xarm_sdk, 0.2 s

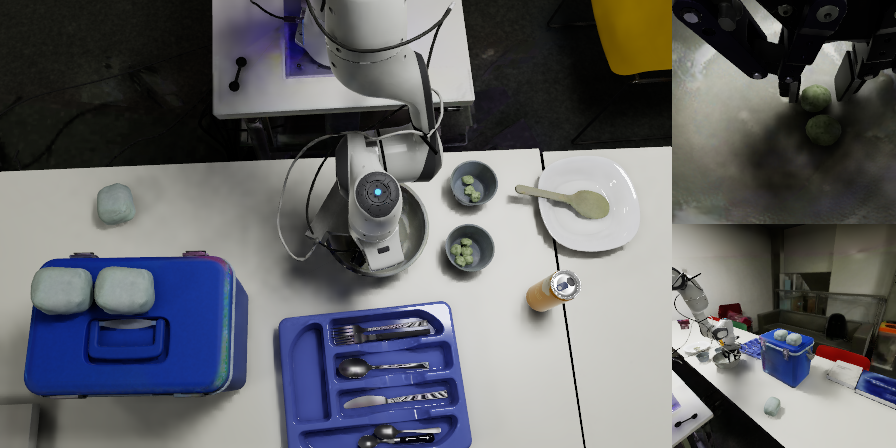R 482 62 30, -1 0 -100, 89 -46 -1, 34. Camera 789 0 1248, -28 0 -96, 1 100 -1
arm.set_servo_cartesian([482.0, 62.1, 30.0, -179.4, 0.1, 62.5])
arm.set_gripper_position(332)

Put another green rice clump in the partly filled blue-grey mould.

arm.set_servo_cartesian([482.2, 60.8, 20.7, -179.9, 0.0, 62.8])
arm.set_gripper_position(336)
